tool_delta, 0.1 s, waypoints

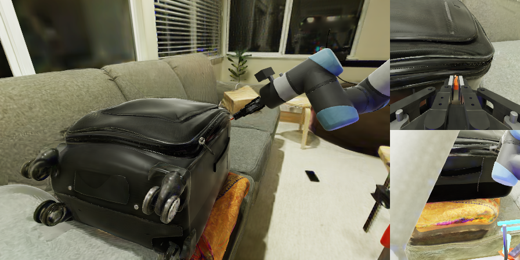R 146 233 647, -65 62 44, 58 2 82, 7. Camera 570, -1 40 91, 100 3 0

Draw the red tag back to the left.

R502480491496501500494
